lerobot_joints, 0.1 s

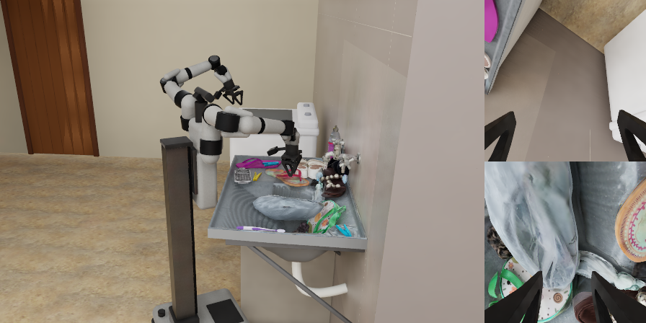R joints -86 95 -80 -122 -7 -25 -72, 349 -286 100, 5 2 -100, 73 68 5, 42. L joints -101 95 -64 -99 -17 -82 -55, 340 339 288, 38 -8 -92, -11 99 -13, 89. Torso joints 678. Base. Camera -535 -1818 792, 36 87 -34, 92 -39 0
{"right_j1.pos": -86.3, "right_j2.pos": 94.9, "right_j3.pos": -79.7, "right_j4.pos": -121.9, "right_j5.pos": -6.9, "right_j6.pos": -24.7, "right_j7.pos": -71.7, "right_grip.pos": 47, "left_j1.pos": -100.5, "left_j2.pos": 95.4, "left_j3.pos": -63.6, "left_j4.pos": -99.2, "left_j5.pos": -17.4, "left_j6.pos": -82.2, "left_j7.pos": -54.9, "left_grip.pos": 99, "t1.pos": 678.0, "forward.pos": 0.0, "left.pos": 0.0, "turn_left.pos": 0.0}

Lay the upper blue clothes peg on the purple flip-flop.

{"right_j1.pos": -86.3, "right_j2.pos": 98.1, "right_j3.pos": -79.8, "right_j4.pos": -119.2, "right_j5.pos": -6.9, "right_j6.pos": -26.1, "right_j7.pos": -71.6, "right_grip.pos": 48, "left_j1.pos": -100.5, "left_j2.pos": 95.4, "left_j3.pos": -63.6, "left_j4.pos": -99.2, "left_j5.pos": -17.4, "left_j6.pos": -82.2, "left_j7.pos": -54.9, "left_grip.pos": 99, "t1.pos": 678.0, "forward.pos": 0.0, "left.pos": 0.0, "turn_left.pos": 0.0}
